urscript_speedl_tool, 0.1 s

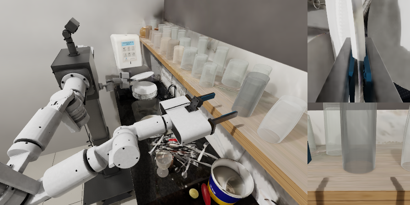R 215 277 359, 94 -11 32, 32 0 -95, 93. L -204 730 1383, 66 32 68, 1 90 -44, 4. Camera 1083, 0 60 80, 100 0 0

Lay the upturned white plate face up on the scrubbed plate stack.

speedl(in_tool([0.000, 0.000, 0.000, 0.00, 0.00, 0.00]), a=5) # right
rq_move(0) # right
speedl(in_tool([0.005, 0.000, -0.011, 0.05, -0.08, 0.13]), a=5) # left
rq_move(255) # left
